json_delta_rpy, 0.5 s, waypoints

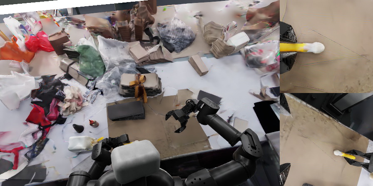R 356 -240 207, -25 44 -86, 87 50 0, 92. L 285 53 17, 11 -55 -83, -98 -21 0, 20. Camera 57 -19 1247, 48 -2 -88, -4 -100 0

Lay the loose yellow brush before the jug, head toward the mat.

{"left": {"position": {"x": -14.3, "y": 43.5, "z": 49.4}, "rotation": {"roll": -0.6, "pitch": 0.6, "yaw": 0.1}, "grip": 0.02}}
